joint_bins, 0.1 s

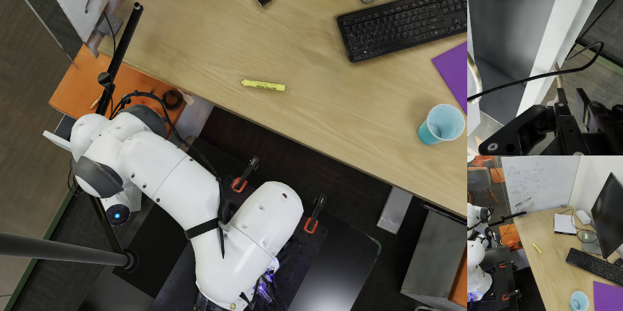R joints 81 84 10 -93 -149 143 110, 527 9 460, 53 -24 -81, -32 83 -45, 17. Camera -2 66 2156, 11 -19 -98, -87 -49 0

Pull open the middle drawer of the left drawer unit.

130 127 127 126 129 125 129 51
